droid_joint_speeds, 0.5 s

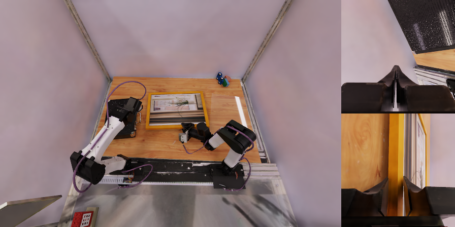R joints 40 100 17 60 -20 -70, 276 -44 39, 45 82 -35, 56 4 82, 28. L joints -22 67 63 -66 -46 26, 238 353 221, 49 57 -66, -42 -50 -75, 0. Camera -167 14 959, 51 2 -86, 1 -100 -2

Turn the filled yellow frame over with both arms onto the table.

[0.00, 0.08, 0.00, 0.06, -0.01, 0.03, 1.00, -0.01, 0.01, 0.00, 0.00, 0.00, 0.01, 1.00]
